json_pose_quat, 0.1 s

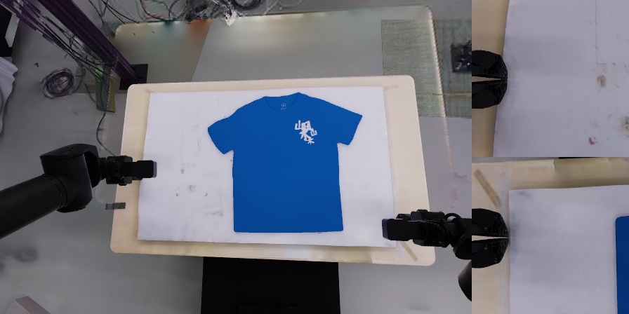R 277 -378 20, 5 5 -100, 100 -1 5, 0. L 425 420 20, 12 -1 -99, -99 -2 -12, 0. Camera 297 -3 881, 20 12 -97, 2 -99 -12
{"right": {"position": [0.277, -0.378, 0.020], "rotation": [0.001, 0.708, 0.705, 0.035], "gripper": 0.000}, "left": {"position": [0.425, 0.420, 0.020], "rotation": [0.039, -0.711, 0.700, -0.046], "gripper": 0.000}}

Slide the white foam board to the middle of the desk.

{"right": {"position": [0.271, -0.369, 0.021], "rotation": [-0.008, 0.706, 0.707, 0.041]}, "left": {"position": [0.431, 0.408, 0.020], "rotation": [0.036, -0.705, 0.706, -0.052]}}
